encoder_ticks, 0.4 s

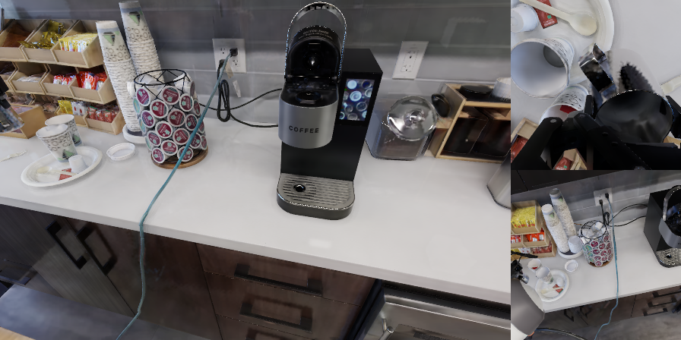R joints 20 12 15 -114 -12 129 19, 514 327 208, 10 -5 -99, -39 92 -8, 67. Camera 56 -606 483, 76 23 -60, 27 -96 -3
2271,2180,2223,752,1911,3517,2259,67

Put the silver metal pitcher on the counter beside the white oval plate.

2322,2237,2217,719,1890,3637,2463,57
